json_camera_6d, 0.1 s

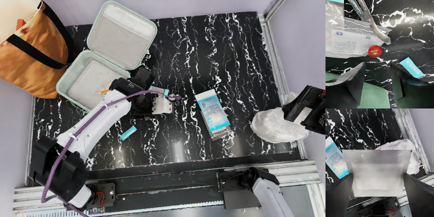R 401 9 506, 21 -45 87, 95 30 -7, 85. L -84 11 726, 25 27 93, -3 96 -27, 43. Camera 768, 0 -23 -97
{"right": {"position": [0.401, 0.009, 0.506], "rotation": [0.231, -0.842, -0.488, 0.950, 0.304, -0.074], "gripper": 0.085}, "left": {"position": [-0.084, 0.011, 0.726], "rotation": [0.967, -0.043, -0.252, -0.027, 0.963, -0.269], "gripper": 0.043}}

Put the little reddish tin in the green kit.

{"right": {"position": [0.401, 0.009, 0.505], "rotation": [0.231, -0.842, -0.488, 0.950, 0.304, -0.075], "gripper": 0.079}, "left": {"position": [-0.083, 0.014, 0.739], "rotation": [0.968, -0.061, -0.245, -0.003, 0.968, -0.251], "gripper": 0.042}}
